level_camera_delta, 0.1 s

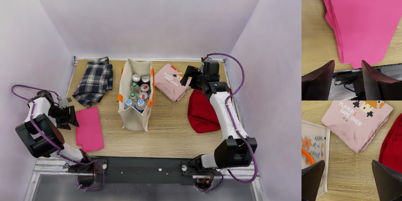R 208 724 496, -19 65 74, 94 34 -5, 84. L -436 887 311, 25 97 6, 94 -26 21, 51. Camera 957, 0 88 47, 100 0 0

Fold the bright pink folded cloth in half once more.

R500500500 L496460509506497511512
